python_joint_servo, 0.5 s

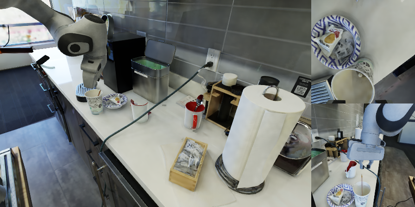R joints 3 1 9 -133 25 135 83, 501 142 203, 0 30 -95, -69 -69 -22, 26. Camera 226 -581 542, 57 63 -53, 75 -66 2
arm.servo_j([0.048, 0.023, 0.159, -2.314, 0.428, 2.353, 1.450])
arm.gripper.move(0.026)

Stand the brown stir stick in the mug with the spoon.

arm.servo_j([0.063, 0.170, 0.174, -2.312, 0.468, 2.505, 1.403])
arm.gripper.move(0.027)
